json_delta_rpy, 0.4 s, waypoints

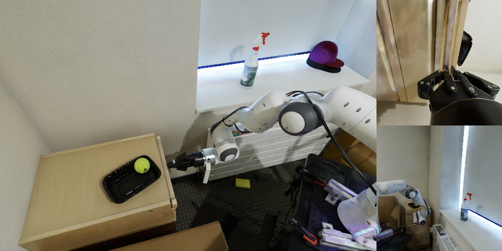R 744 105 -36, 69 73 3, -3 -1 100, 15. Camera 387 560 822, 35 -61 -71, -86 -51 1

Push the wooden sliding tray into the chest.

{"arm": {"position": {"x": 13.2, "y": 12.9, "z": -6.4}, "rotation": {"roll": -0.3, "pitch": 1.8, "yaw": 0.1}}}
